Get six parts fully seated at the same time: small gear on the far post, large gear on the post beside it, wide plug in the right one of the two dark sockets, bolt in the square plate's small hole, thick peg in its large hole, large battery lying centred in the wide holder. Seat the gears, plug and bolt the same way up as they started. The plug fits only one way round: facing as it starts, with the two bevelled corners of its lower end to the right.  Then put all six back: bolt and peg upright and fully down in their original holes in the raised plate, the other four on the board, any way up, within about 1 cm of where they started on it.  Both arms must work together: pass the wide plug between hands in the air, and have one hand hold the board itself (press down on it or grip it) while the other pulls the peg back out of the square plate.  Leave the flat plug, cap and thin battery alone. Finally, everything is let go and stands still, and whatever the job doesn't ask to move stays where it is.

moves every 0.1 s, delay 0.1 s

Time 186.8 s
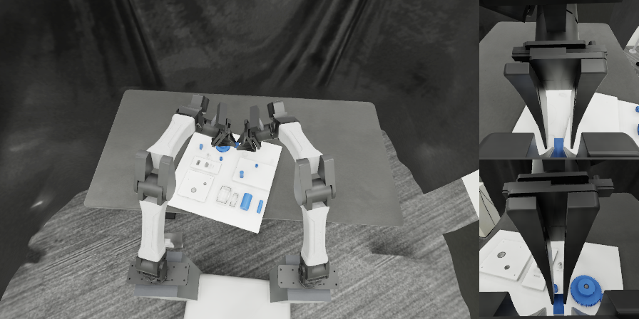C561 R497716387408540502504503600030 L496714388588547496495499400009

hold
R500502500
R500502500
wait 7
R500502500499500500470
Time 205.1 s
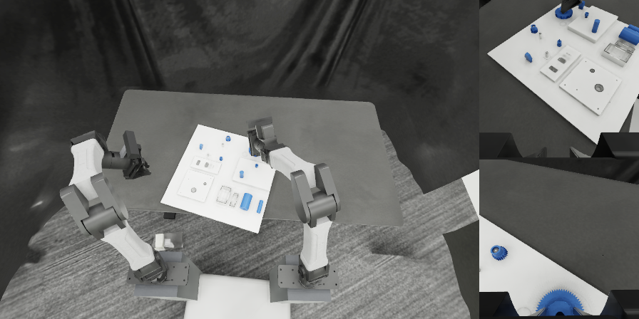C561 R517734396479567571596501528030 L418715361571565527536499407028

R506497500503499500490
R506499499
R507500499
R507503498
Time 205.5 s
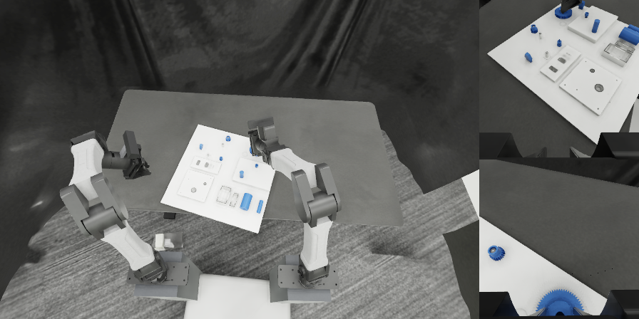C561 R518734397478565572596501529030 L418715361571565527536499407028

R507505498
R506504497
R505503497
R505504496
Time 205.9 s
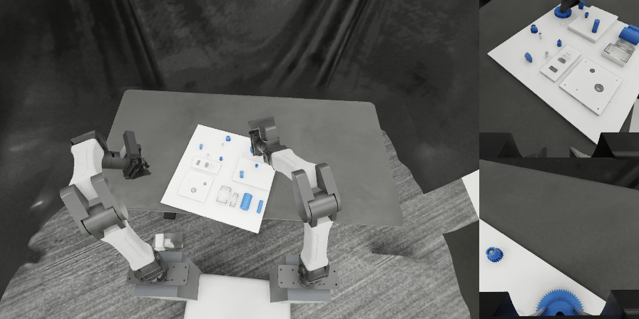C561 R518734398477564573596501529030 L418715361571565527536499407028

R506504496
R506504495
R505504496
R504502497
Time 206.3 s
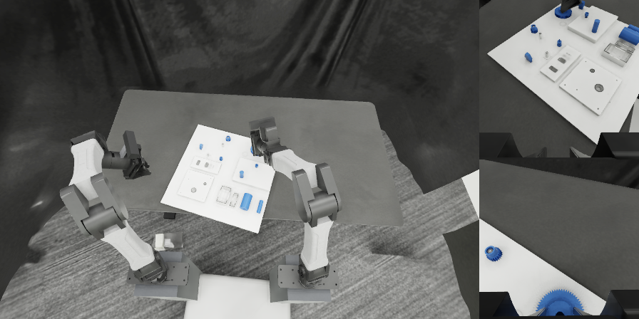C561 R519735398477564573596501529030 L418715361571565527536499407028

R503502496
R503502496
R503502496
R503502496
